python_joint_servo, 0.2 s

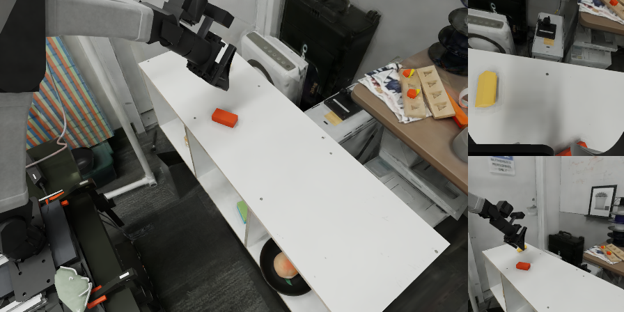R joints 21 125 94 -18 14 5, 515 159 390, 68 0 -73, 14 -98 12, 64. Camera 247 -348 897, 30 47 -83, 85 -53 0
arm.servo_j([0.369, 2.180, 1.643, -0.312, 0.243, 0.088])
arm.gripper.move(0.064)

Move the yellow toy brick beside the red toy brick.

arm.servo_j([0.426, 2.284, 1.754, -0.270, 0.265, 0.103])
